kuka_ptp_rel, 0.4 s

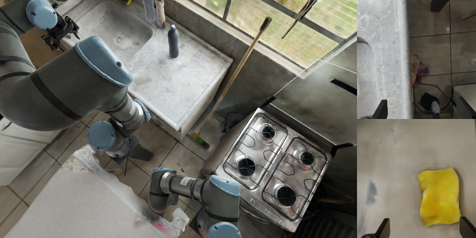R joints 30 -228 -54 -1 92 211, -16 -35 97, 7 -22 -97, -100 1 -8, 87. L joints -11 -84 -110 -74 90 -190, 220 705 1143, 1 2 -100, -100 3 -1, 88. Camera 91 -25 1821, 22 17 -96, 61 -79 0

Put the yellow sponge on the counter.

R: PTP_REL {A1 0.16, A2 -0.51, A3 0.63, A4 0.05, A5 0.28, A6 -0.06}
R: GRIP(87.6)
